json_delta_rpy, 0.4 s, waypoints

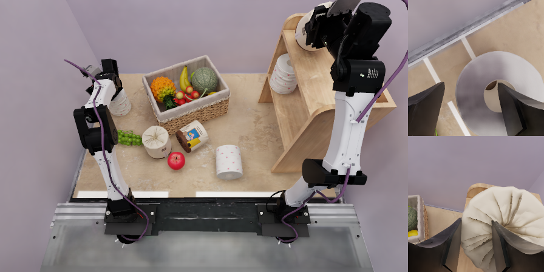R 417 -299 552, 99 12 -6, 13 -98 17, 36. L 507 471 115, 35 65 -68, 88 -48 0, 70. Camera -159 8 945, 48 0 -88, 0 -100 0

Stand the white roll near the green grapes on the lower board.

{"right": {"position": {"x": -0.8, "y": -41.8, "z": 8.6}, "rotation": {"roll": -0.2, "pitch": -0.7, "yaw": -3.6}, "grip": 0.00}, "left": {"position": {"x": 0.5, "y": 1.7, "z": -7.1}, "rotation": {"roll": -0.4, "pitch": 0.8, "yaw": -1.0}, "grip": 0.83}}
